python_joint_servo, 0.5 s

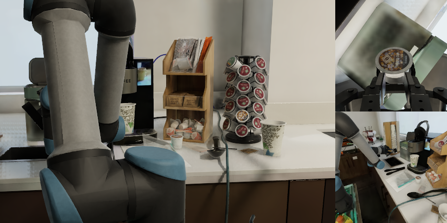R joints -163 -62 125 -227 -94 -123, 578 300 167, 94 22 -28, 9 60 79, 23. Camera -649 60 383, 97 -13 -19, -13 -99 0
arm.servo_j([-2.845, -1.085, 2.186, -3.966, -1.637, -2.155])
arm.gripper.move(0.023)

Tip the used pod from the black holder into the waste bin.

arm.servo_j([-2.839, -1.055, 2.178, -4.003, -1.632, -2.432])
arm.gripper.move(0.000)
